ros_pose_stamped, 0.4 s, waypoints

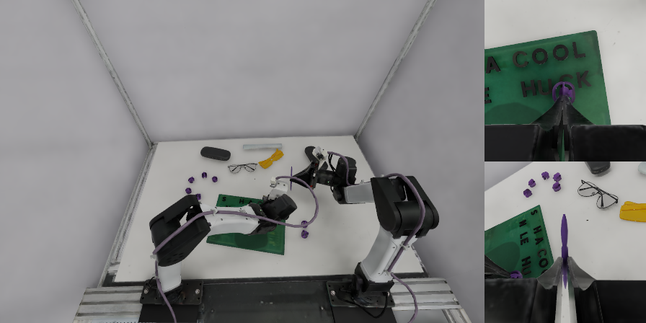R 386 -134 127, 37 92 -9, 87 -38 -32, 6. L 270 -44 59, 71 -22 -67, -30 -95 -1, 1. Camera -115 52 825, 64 3 -76, 1 -100 -3
right_pose: {position: {x: 0.3859, y: -0.1338, z: 0.1271}, orientation: {x: -0.672, y: -0.309, z: -0.489, w: 0.462}}
right_gripper: {position: 0.0063}
left_pose: {position: {x: 0.2698, y: -0.0438, z: 0.0593}, orientation: {x: 0.902, y: -0.142, z: 0.404, w: 0.059}}
left_gripper: {position: 0.0009}

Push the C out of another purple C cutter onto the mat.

right_pose: {position: {x: 0.3711, y: -0.1564, z: 0.1351}, orientation: {x: -0.676, y: -0.305, z: -0.484, w: 0.464}}
right_gripper: {position: 0.0000}
left_pose: {position: {x: 0.2308, y: -0.0878, z: 0.0769}, orientation: {x: 0.897, y: -0.140, z: 0.413, w: 0.070}}
left_gripper: {position: 0.0000}
